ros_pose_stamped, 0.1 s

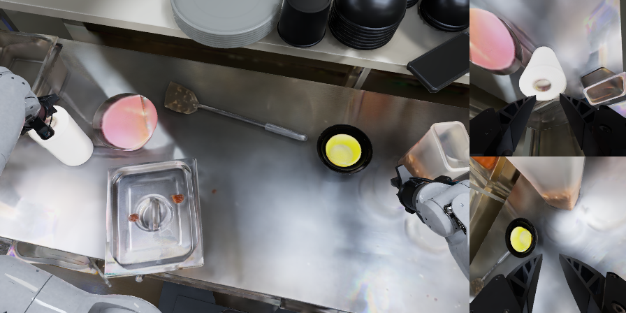R 464 -295 211, 45 8 -89, -67 -63 -39, 29. L 427 661 262, 24 35 -90, -83 56 0, 51. Camera 87 45 1081, 40 9 -91, 22 -97 0
right_pose: {position: {x: 0.4639, y: -0.2950, z: 0.2115}, orientation: {x: -0.881, y: 0.410, z: -0.193, w: 0.134}}
right_gripper: {position: 0.0286}
left_pose: {position: {x: 0.4270, y: 0.6611, z: 0.2621}, orientation: {x: -0.459, y: 0.861, z: 0.102, w: 0.193}}
left_gripper: {position: 0.0506}

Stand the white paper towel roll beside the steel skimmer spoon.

right_pose: {position: {x: 0.4641, y: -0.2950, z: 0.2116}, orientation: {x: -0.881, y: 0.411, z: -0.192, w: 0.134}}
right_gripper: {position: 0.0297}
left_pose: {position: {x: 0.4235, y: 0.6679, z: 0.2561}, orientation: {x: -0.466, y: 0.857, z: 0.104, w: 0.193}}
left_gripper: {position: 0.0597}
